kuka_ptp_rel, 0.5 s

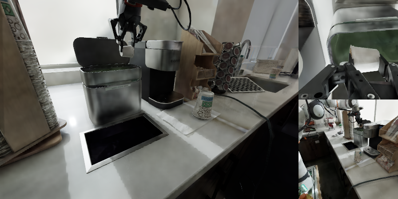R joints 21 32 0 -64 -5 111 24, 734 270 293, 27 2 -96, 3 100 3, 43. Camera 265 487 313, 74 -53 -42, -57 -82 3

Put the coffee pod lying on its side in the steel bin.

PTP_REL {A1 0.21, A2 5.85, A3 0.03, A4 9.65, A5 -0.07, A6 -3.30, A7 -0.09}
